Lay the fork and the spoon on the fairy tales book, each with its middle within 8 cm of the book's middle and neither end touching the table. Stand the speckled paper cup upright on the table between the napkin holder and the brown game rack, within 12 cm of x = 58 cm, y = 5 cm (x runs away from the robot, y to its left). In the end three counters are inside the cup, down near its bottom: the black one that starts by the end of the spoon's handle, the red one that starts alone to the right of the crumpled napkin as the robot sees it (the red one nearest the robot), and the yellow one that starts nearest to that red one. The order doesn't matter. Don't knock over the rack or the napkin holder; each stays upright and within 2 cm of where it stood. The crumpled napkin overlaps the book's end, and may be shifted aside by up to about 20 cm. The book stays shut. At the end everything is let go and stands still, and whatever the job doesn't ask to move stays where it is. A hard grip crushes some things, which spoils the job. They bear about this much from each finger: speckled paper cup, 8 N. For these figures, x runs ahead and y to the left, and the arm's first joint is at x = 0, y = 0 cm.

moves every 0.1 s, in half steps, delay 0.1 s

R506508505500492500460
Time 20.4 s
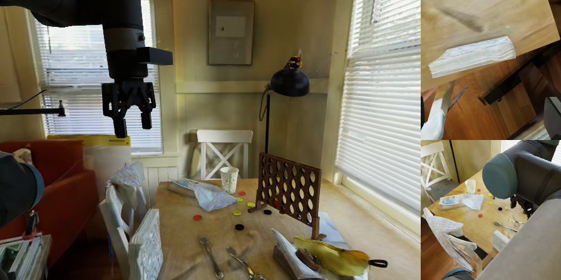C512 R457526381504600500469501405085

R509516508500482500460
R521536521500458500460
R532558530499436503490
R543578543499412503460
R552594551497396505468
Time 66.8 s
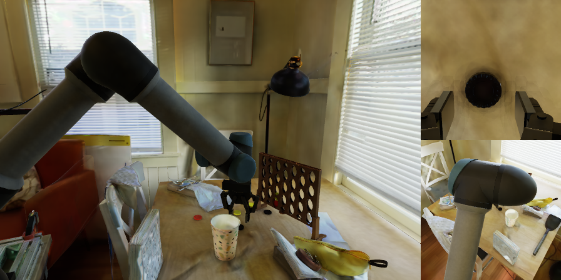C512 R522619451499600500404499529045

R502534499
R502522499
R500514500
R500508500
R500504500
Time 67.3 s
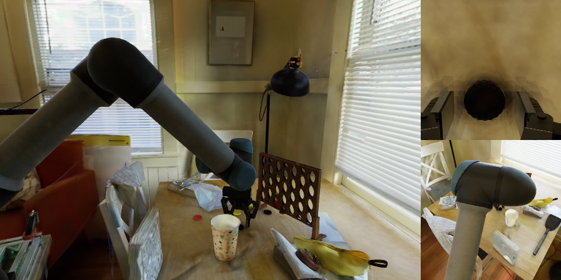C512 R522623451499600500404499529045

hold
hold
hold
R500502500500500500460
R500500500500500500460
R500500500500500500460
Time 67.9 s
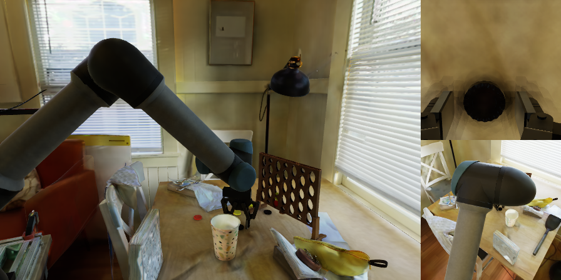C512 R522624451499600500404499529045

hold
R499482496500500500467
R498466494500500500472
R493422485500500500472
R491382480500500500472
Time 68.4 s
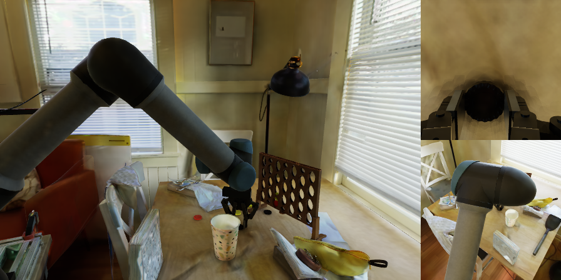C512 R522623451499600500404499529028

R488344470
R484318463
R471318434
R458324406
R443368371
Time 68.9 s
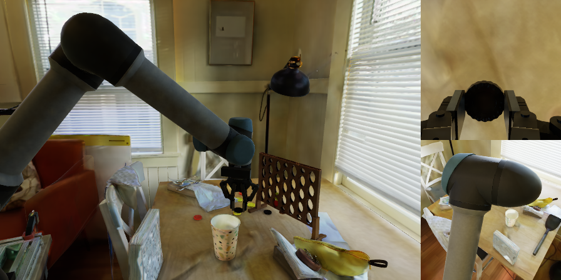C512 R520602446499600499404499529028

R430408346
R430452344
R431484350
R447510385
R461526416
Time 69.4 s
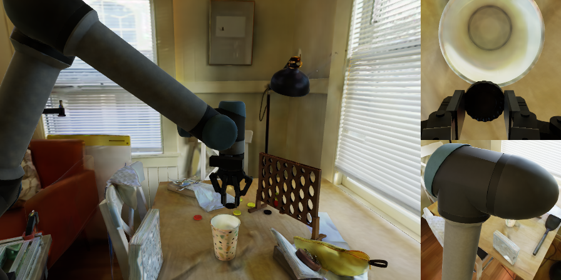C512 R510590425499600499404499529028

R477524448
R487516473
R495506485
R498498494
R501494497
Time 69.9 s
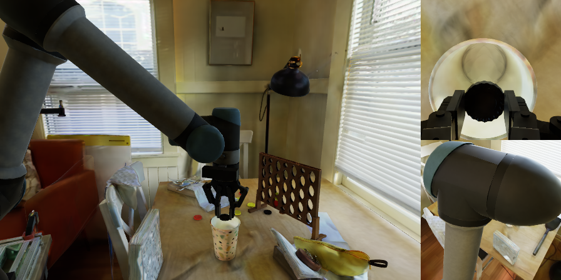C512 R506594417498600499404499529028

R502492499
R502492499
R502494499
hold
hold
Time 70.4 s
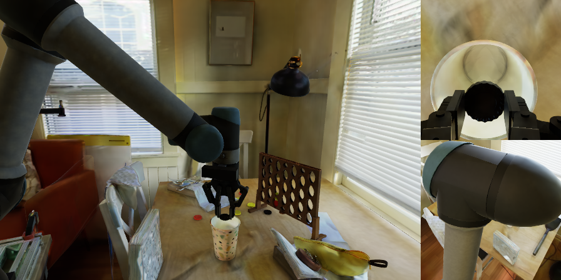C512 R506593416499600500404499529028

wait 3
R500520500
R500538500
R500550500
R498556501
R497548499
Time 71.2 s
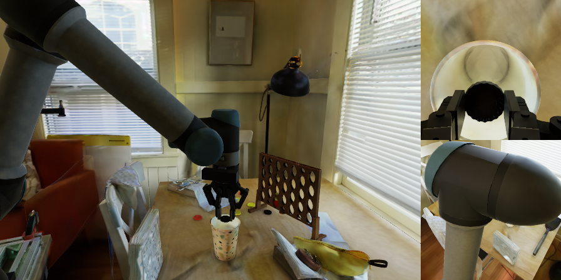C512 R507596416500600500404500529028

R497540499
R497528499
R497520499
R497514499501500502514
R497510499501500502507
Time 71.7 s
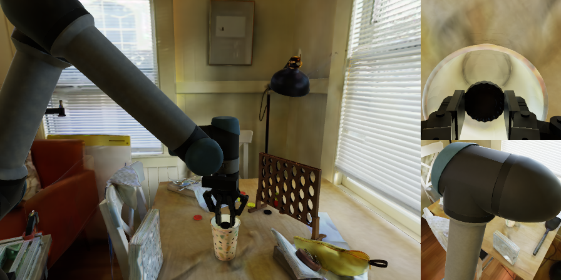C512 R507600416500600500404500529028

R498488501501500502507
R498466501501500502507
R497424505500500500505
R497382509
R480388555
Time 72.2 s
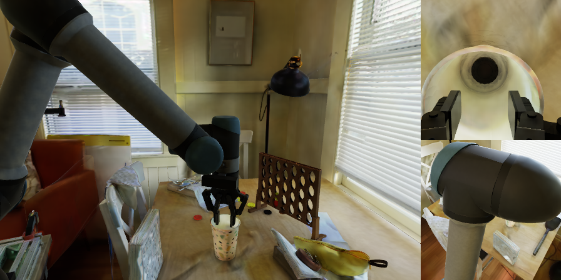C512 R506598416499600500404499529035

R460404599
R440436641
R428462670
R421482687
R415494695
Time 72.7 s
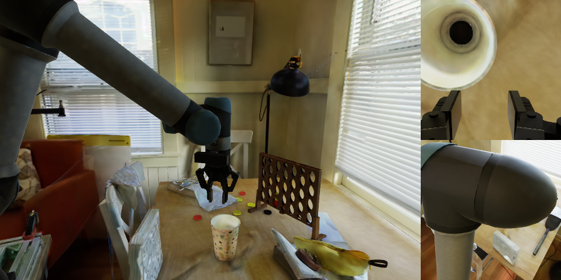C512 R500587431499600500404499529035

R416524692
R418552685
R430592658500500500510
R442626634500500500510
R455638598500500500510
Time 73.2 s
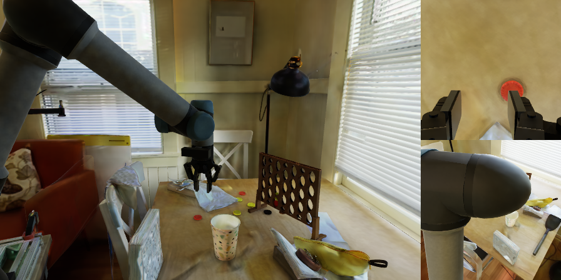C512 R488592458499600500404499529035

R469640573500500500510
R479618546
R488594529
R493560519
R497536511
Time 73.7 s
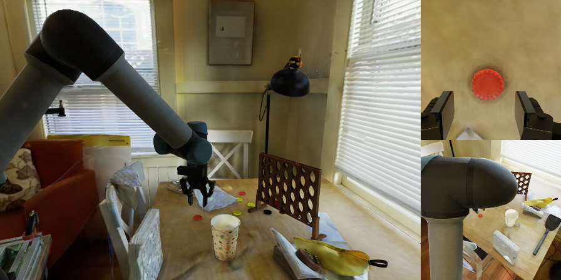C512 R484612468499600500404499529045

R498518507
R498506507
R497502505
R497498505
R499498504
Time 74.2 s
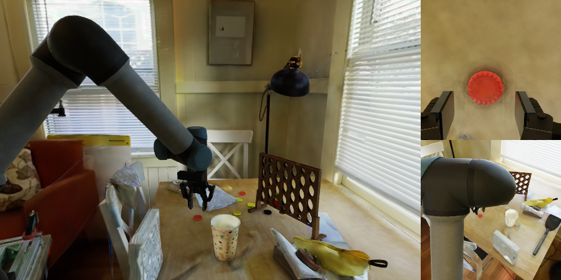C512 R483615468499600500404499529045

R499498504
hold
hold
hold
hold
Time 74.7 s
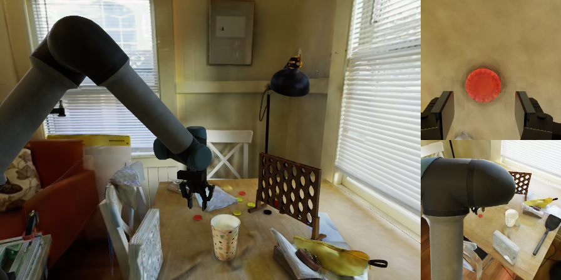C512 R483615469499600500404499529045

hold
R501520497
R503540497
R503550497
R503554497
R501544497
R501534496
R501524496
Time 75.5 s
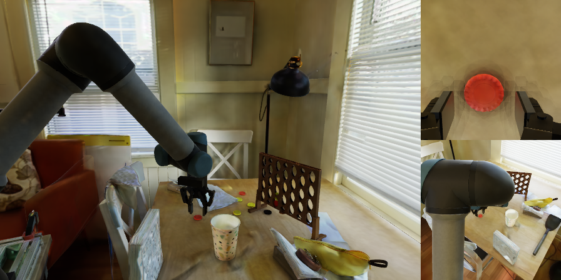C512 R484621469499600500404499529045

R501516496
R501510496
R501506496
R501504496
R501502496
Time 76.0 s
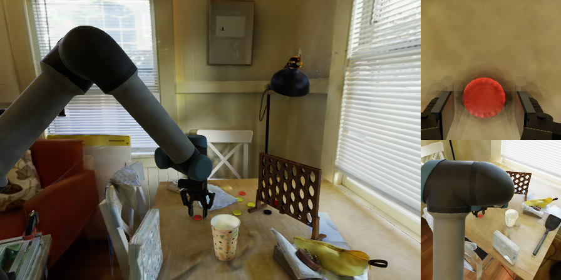C512 R484623469499600500404499529045

R499502496
hold
hold
hold
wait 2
R501498502500500500460
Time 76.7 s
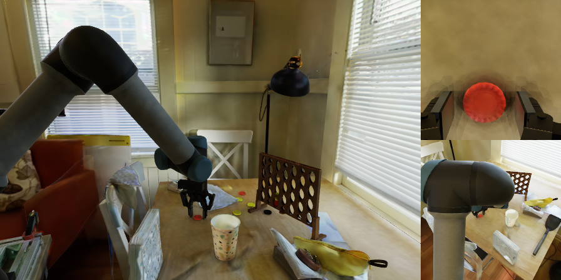C512 R483624468499600500404499529045

R501498502500500500460
R501498502500500500460
hold
R503480497500500500467
R506464492500500500471
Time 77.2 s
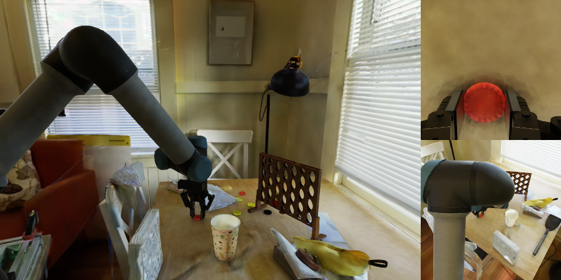C512 R483624468499600500404499529029

R510418480500500500471
R515380468499500498471
R521342454
R524318444
R536320415
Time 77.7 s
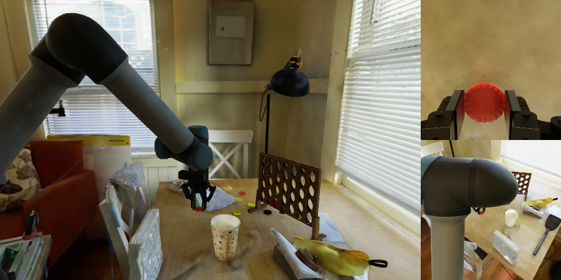C512 R485612465499600500404499529029

R547328389
R561370355
R572410328
R579450311
R584478301
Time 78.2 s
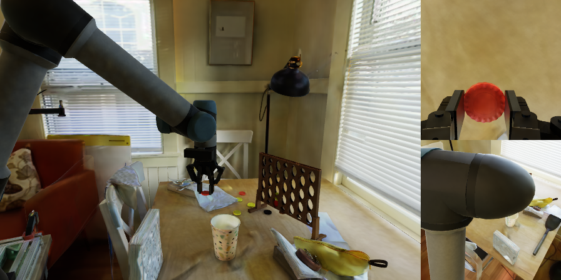C512 R493590448499600500404499529029

R579498311
R573510326
R556524367
R541536403
R525530440
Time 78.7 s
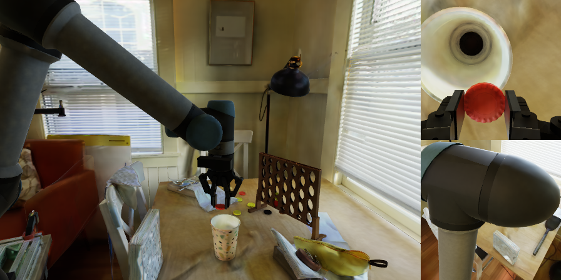C512 R504590422499600500404499529029

R513524467
R507516481
R503508491
R500506494
R501504496
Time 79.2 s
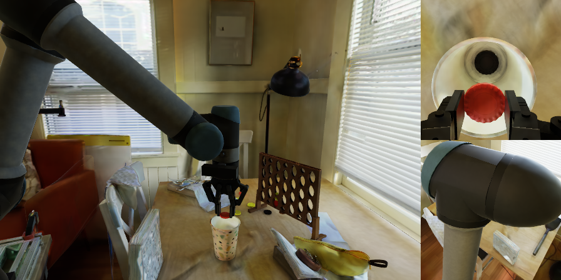C512 R507592417499600500404500529029

R499504496
hold
hold
hold
hold
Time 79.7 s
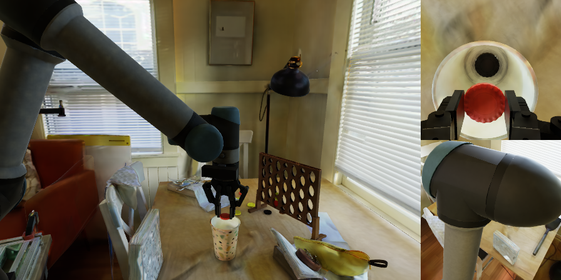C512 R506593416499600499404500529029

hold
R501518502
R501536502
R501546502
R501550502
R501542502
R499532503
R499520503
